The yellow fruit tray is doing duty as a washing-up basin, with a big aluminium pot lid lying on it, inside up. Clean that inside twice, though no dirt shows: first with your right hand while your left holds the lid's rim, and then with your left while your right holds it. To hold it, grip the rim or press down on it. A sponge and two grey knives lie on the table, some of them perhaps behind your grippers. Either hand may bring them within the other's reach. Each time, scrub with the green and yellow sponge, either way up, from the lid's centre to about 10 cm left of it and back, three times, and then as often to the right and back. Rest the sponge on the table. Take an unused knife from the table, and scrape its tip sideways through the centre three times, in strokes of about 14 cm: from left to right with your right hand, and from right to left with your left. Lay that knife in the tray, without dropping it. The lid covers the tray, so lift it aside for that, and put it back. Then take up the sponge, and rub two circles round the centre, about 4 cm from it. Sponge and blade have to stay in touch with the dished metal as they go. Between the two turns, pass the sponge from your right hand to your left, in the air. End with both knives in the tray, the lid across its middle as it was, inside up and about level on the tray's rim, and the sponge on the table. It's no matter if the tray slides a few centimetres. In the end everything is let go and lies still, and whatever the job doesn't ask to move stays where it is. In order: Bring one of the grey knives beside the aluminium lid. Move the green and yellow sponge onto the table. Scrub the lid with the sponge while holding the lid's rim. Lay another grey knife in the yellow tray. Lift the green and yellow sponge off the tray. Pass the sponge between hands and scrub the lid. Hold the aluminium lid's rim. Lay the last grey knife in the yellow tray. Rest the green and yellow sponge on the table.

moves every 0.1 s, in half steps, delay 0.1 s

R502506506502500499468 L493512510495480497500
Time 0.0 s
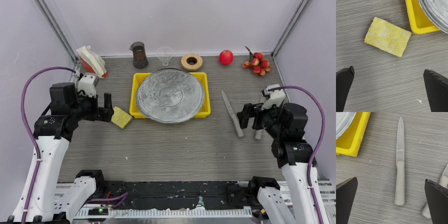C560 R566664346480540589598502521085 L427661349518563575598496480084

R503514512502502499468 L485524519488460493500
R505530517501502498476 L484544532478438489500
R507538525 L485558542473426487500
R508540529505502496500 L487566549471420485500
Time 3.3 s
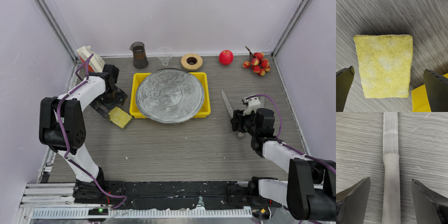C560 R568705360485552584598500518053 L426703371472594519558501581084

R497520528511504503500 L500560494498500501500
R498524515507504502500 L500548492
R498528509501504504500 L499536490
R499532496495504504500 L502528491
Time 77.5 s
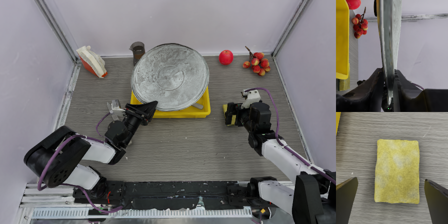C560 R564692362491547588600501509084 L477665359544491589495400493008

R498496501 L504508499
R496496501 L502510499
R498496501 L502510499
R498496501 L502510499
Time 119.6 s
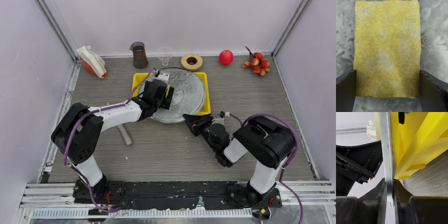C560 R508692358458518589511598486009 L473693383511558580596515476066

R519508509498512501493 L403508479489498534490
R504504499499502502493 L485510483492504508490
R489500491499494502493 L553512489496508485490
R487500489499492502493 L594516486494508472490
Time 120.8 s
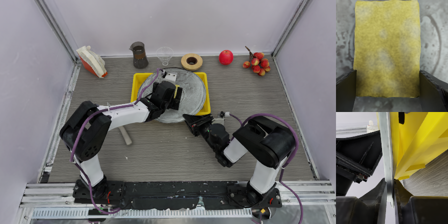C560 R508692358458518589511598486009 L491694382520556580597501475066

R504502501 L485570463475500515490
R504502501 L485568463478502517490
R504502501 L485566463478502517490
R504502501 L487566462478502517490
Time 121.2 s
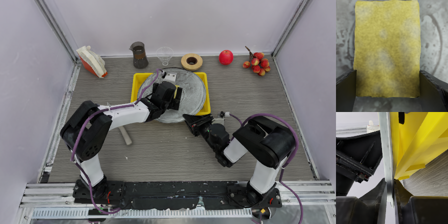C560 R508692358458518589511598485009 L491695382520556580597500476066

R504502501 L485566463478502517490
R502502499 L487566462478502517490
L487566462478502517490
L487566462478502517490
L487566462478504517490
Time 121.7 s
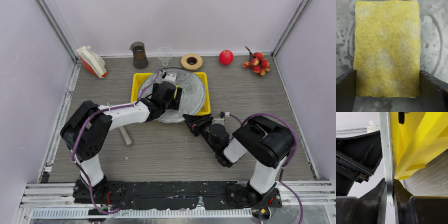C560 R508693358458518589510598485009 L491695382520556580597500476066

L485566463478504517490
R492498494502496499493 L521542471484506502490
R484496488502490499493 L557520480489508491490
R484496488502490499493 L594518478488506479490
R485496490502490499493 L627518473487506468490
R482496488502490499493 L644518466486508464490
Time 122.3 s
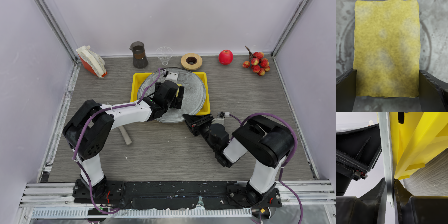C560 R509693358458518589509598485009 L498693383522554581597495477065

R482496488502490499493 L649516462486510464490
R480494489504488499492 L634516460488512470490
R480494489504488499492 L615520457487514477490
R496498501503498497492 L523550462483508505490
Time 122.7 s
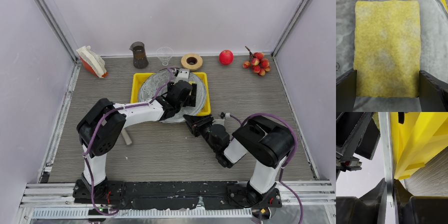C560 R509693357458518589508598484009 L513691383529550581596482477065

R513502511503508495492 L442574471482502532490
R514502513503508495492 L398580470479504545490
R514502513503508495492 L362584468478506554490
R509502510503506495492 L341580466477506560490
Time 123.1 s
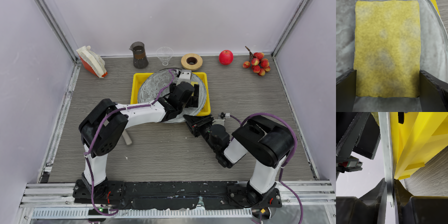C560 R509693357458518589508598484009 L510691382529550581596483476066

R511502509502508493492 L331578466476506563490
R511502509502508493492 L360568467478504554490
R511502509502508493492 L386560465479504545490
R494498500503498495492 L480542464484510517490
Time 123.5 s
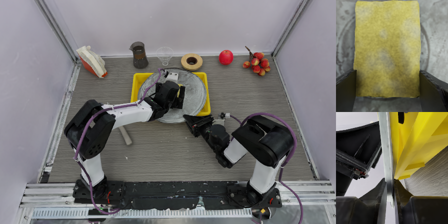C560 R509693357458518589508598484009 L493694383520556580597497478066

R476494488503486497492 L559526465487516491490
R476494488503488497492 L599522466488512479490
R479494491503488497492 L626518469488510470490
R481494491503488497492 L647514467488510466490
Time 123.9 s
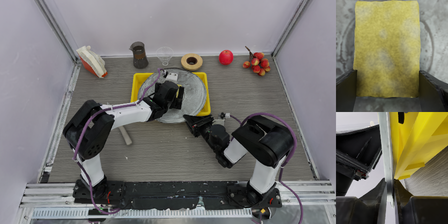C560 R509693357458518589508598484009 L498694383523555581597494477064

R479494491503488497492 L650514464488510466490
R478494489503488497492 L630516461488510472490
R478494489503488497492 L610518461488512479490
R496498501503498495492 L521548465485508506490
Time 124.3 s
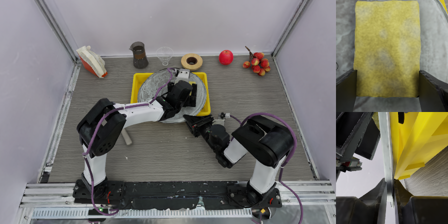C560 R509693357458518589508598484009 L513691383529550581596482477065

R514502513503508495492 L440574471482502532490
R514502513503508495492 L396580471479504545490
R513502511502508493492 L360584469478506554490
R509502510503506495492 L339580466477506560490
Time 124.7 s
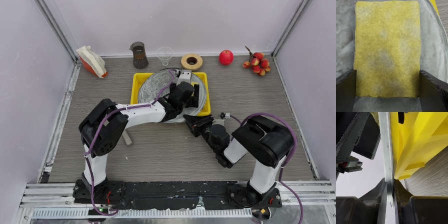C560 R509693357458518589508598484009 L510691382529550581596483476066

R511502509502508493492 L331580466476504563490
R511502509500508494492 L360570467478504554490
R511502509500508494492 L386560465478504548490
R496498499501498498492 L480542464484510517490
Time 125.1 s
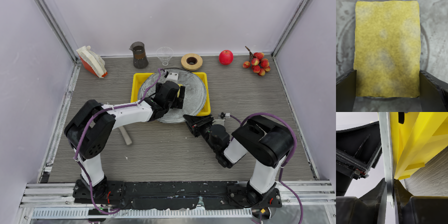C560 R509693357458518589508598484009 L493694383520556580597497477066

R476494488502486499492 L557526465487516491490
R476496488502486499493 L598522464488512479490
R478496489502488499493 L626518467488510470490
R478494489502488499493 L647514467488510466490
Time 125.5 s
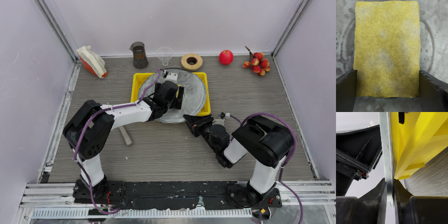C560 R509693358458517589509598485009 L497694383522555581597494477064

R478494489502488499493 L654512463488510464490
R478494489502486499493 L632516461488512470490
R476494488502486499493 L610518461488512479490
R493498498500496500492 L521548465485508506490
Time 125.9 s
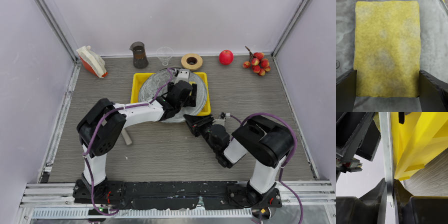C560 R509693358459517589509598485009 L513691383530550581595481477066

R509502510499506498492 L442574473482502532490
R511502509499506498492 L398580470481504545490
R508502508499506498492 L362584468478506554490
R508502506 L339580466477506560490
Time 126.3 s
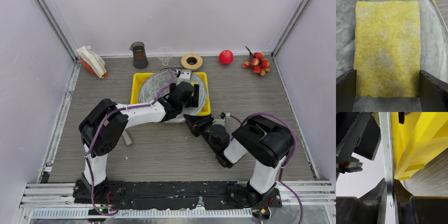C560 R509693358459517589509598485009 L510691382529550581596483476066

R508502506 L333578466476506563490
R508504508499506498492 L359570465478504556490
R508504508499506498492 L386562463478504548490
R501502502499500498492 L427574448472510539490
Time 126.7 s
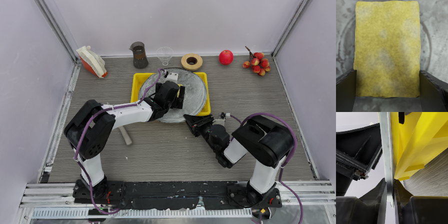C560 R509693358459517590509598485009 L493694383520556580597497477066

R491500498500496500492 L450592433464516533490
R493500498 L459588435465514531490
R493500498 L456586438467510530490
R496500499 L456584438467510530490
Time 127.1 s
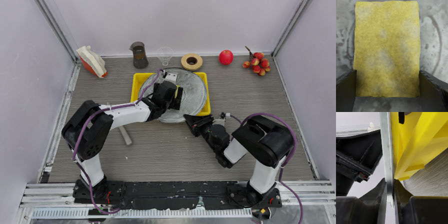C560 R509693358459517590509598485009 L492695382521557580597499475065

R496500499 L456584440467508530490
R496500499 L456584440467508530490
R496500499 L456584440467508530490
R496500499 L454582440467508530490
R496500499 L454582440467508530490
L454584440467508530490
L454582440467508530490
L456584440467508530490
L484484473490508509490
L514386504513510488490
L492344494508508492490
L473314487505506495490
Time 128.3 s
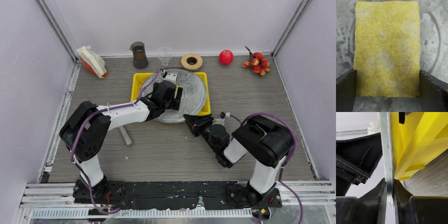C560 R509692358459517590510598486009 L492690380524558578596499472065

L420328481507488496490
L368370473508474498490
L330438458502466501490
L316486452497462505490
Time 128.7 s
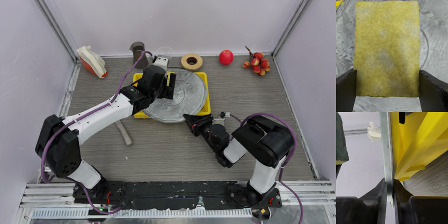C560 R509692358459517590510598486009 L479666378521552583597496478065

L327512445493470506490
L343512442493478504490
L348502445498480501490
L347496449500480500490
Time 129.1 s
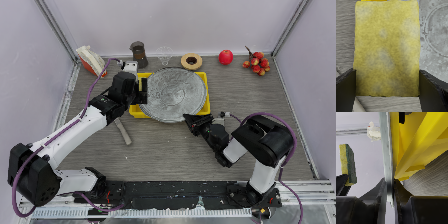C560 R509692358459517590510598486009 L448668369505555583600498496066

L347494451502480499490
L350498453501480502490
L352500454501482502490
L355500456501482504490
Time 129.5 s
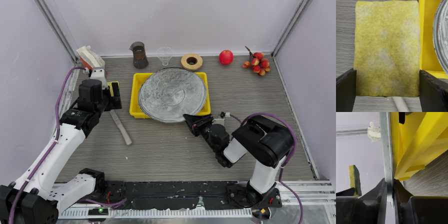C560 R509693358459517589510598486009 L424667363492553584599497512066

L361512472510480506490
L372520488519480507490
L421560506518490505490
L456580523518498505490
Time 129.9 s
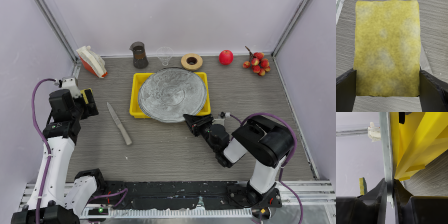C560 R509693358459517589509598485009 L400677356475554581595499530065

L488588532518506505490
L499588534518508505490
L498574530518506505490
L496562524516504506490
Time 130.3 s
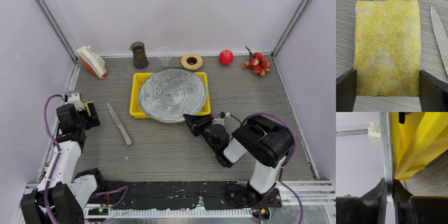C560 R509693358459517589509598485009 L400697355478557579596499528065

L496544522514502504490
L497536518511500503490
L497524513509500504490
L498520507507500502490
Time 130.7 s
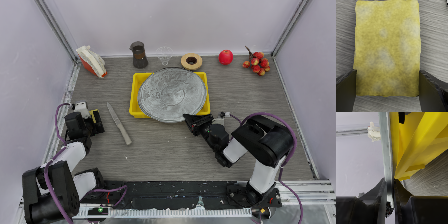C560 R509693358459517589509598485009 L401708354478560577596499528065

L496506507507500502490
L497504503
L499502502502500501520
L501502502502500501520
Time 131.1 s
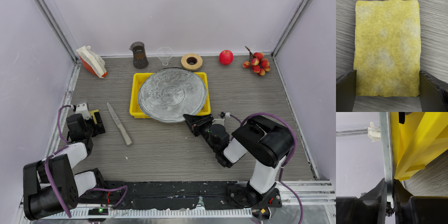C560 R509693358459517589509598485009 L400709355478557579596499528066

L501502502502500501519
hold
L497496503
L496490507
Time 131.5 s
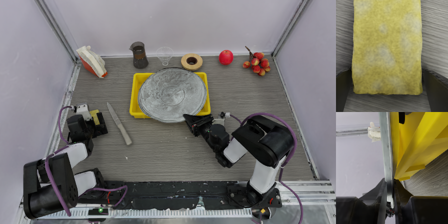C560 R509693358459517589509598485009 L401710354478558578596499528084

L495492505
L497494503
L499496502
hold
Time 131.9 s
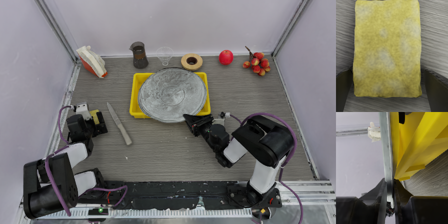C560 R509693358459517589509598485009 L400709355477557579596499528084

hold
L503494487491500498500
L507488473482500497500
L508450475482500497500
L504416484487500497500
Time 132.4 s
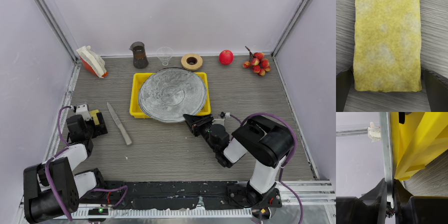C560 R509693358459517589509598485009 L401707353478559578596500528084

L515406481496478501468
L529422463501456502468
L572468445504446499477
L589490438508440498500
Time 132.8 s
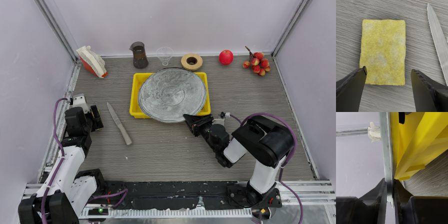C560 R509693358459517589509598485009 L409691353472553580594500533052

L603504438508446498500
L608506441508452500500
L586498457507462504500
L566492475507472509500
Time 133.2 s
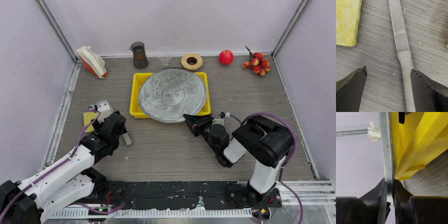C560 R509693358459517589509598485009 L435694345468554578592500538052

L517484487510474506500
L490476494511478503500
L478478496509482504500
L478482496504488507500
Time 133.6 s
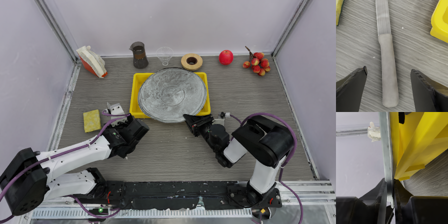C560 R509693358459517589509598485009 L439695344462553576589499545052

L481482497504490507500
L483482499502492508500
L485486498502494508500
L489492497500498508500
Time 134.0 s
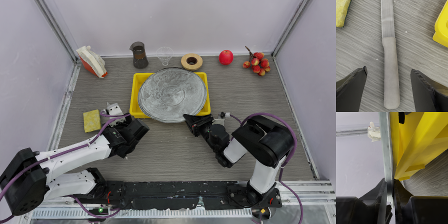C560 R509693358459517589509598485009 L438693345459551576587498549052

L490500494498500507500
L495502497
hold
hold
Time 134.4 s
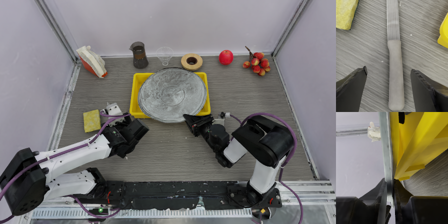C560 R509693358459517589509598485009 L436692344457550575587501549052

hold
L509518516499504496500
L517536533500506492500
L513558548502504491500
L504580553500502494500
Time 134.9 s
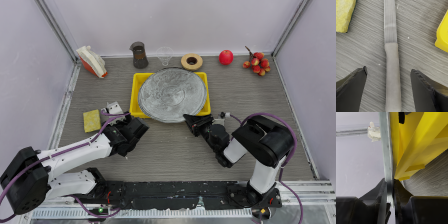C560 R509693358459517589509598485009 L437695347457549575587500550052

L501582541500502494500
L505570534502504491500
L505560519500506492500
L500560508496506495500
